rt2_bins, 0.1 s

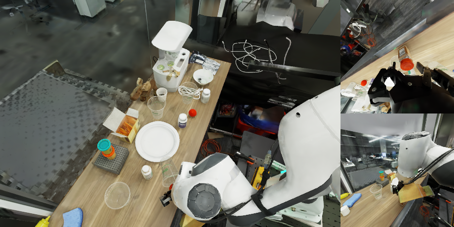R 434 212 99, 24 -18 -95, 57 82 -1, 69. Camera 387 364 835, 23 -52 -82, -91 -41 0

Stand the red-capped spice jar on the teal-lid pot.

0 128 128 128 128 128 128 163
